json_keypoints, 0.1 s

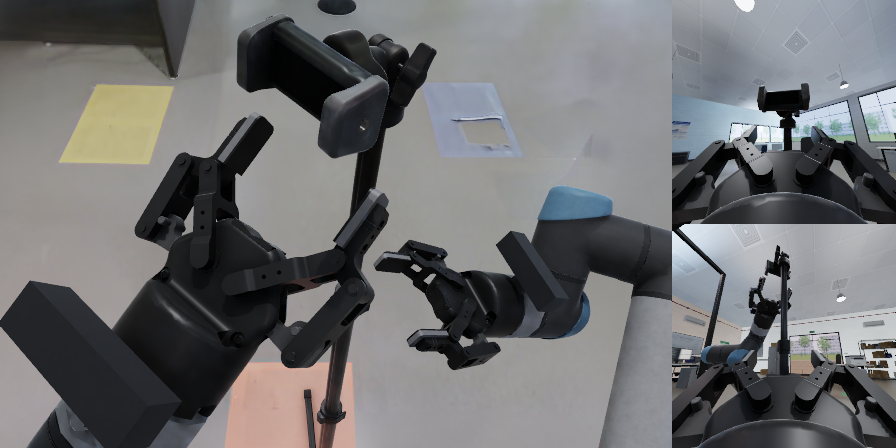R 362 -45 807, -30 82 49, 94 34 1, 84. L 308 40 1033, 67 -54 52, -62 -79 -2, 85. Camera 86 28 1242, 64 -1 -76, 4 -100 4
{"right": {"points": [397.6, -142.6, 747.7, 312.7, -62.2, 806.3, 410.4, -26.8, 807.1]}, "left": {"points": [228.5, 104.7, 970.8, 276.1, -0.9, 1031.8, 340.8, 81.6, 1034.1]}}

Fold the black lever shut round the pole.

{"right": {"points": [404.8, -167.2, 734.7, 320.0, -85.5, 792.0, 418.8, -50.8, 793.1]}, "left": {"points": [222.6, 145.5, 947.6, 249.9, 31.6, 1006.2, 329.5, 99.9, 1007.8]}}
